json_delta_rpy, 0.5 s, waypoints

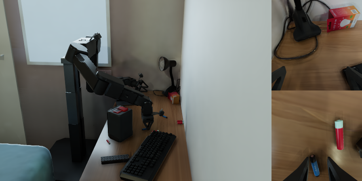R 488 -372 20, 6 2 -100, 22 -98 0, 30. L 441 225 63, 92 0 -38, -1 -100 -2, 99. Camera 562 -1829 799, -10 93 -34, 99 10 0

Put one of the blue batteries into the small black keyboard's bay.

{"right": {"position": {"x": -4.0, "y": 5.2, "z": -7.7}, "rotation": {"roll": -0.2, "pitch": 0.5, "yaw": 1.1}, "grip": 0.31}}
